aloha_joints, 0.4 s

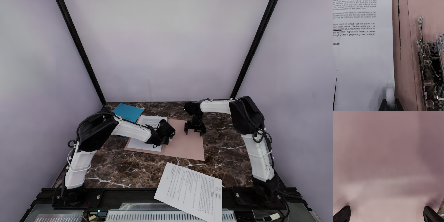R joints 35 128 96 -57 1 40, 364 -176 14, 1 0 -100, -14 -99 0, 85. L joints -58 124 77 -11 -32 -40, 337 35 19, 67 -8 -74, -13 -99 -2, 8. Camera -165 3 675, 76 0 -65, 0 -100 -1
[-1.010, 2.163, 1.345, -0.197, -0.564, -0.699, 0.09, 0.604, 2.239, 1.682, -0.995, 0.018, 0.693, 0.88]

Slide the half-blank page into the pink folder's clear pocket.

[-1.019, 2.148, 1.374, -0.306, -0.514, -0.738, 0.00, 0.608, 2.292, 1.667, -1.017, 0.014, 0.688, 0.89]
